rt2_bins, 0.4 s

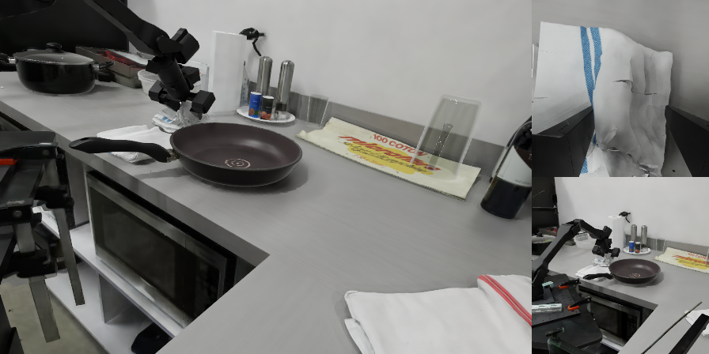R 512 374 57, 45 41 -79, 68 -74 0, 61. Camera 316 -527 309, 42 80 -43, 90 -41 14

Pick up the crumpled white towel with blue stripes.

0 119 120 145 127 127 127 56
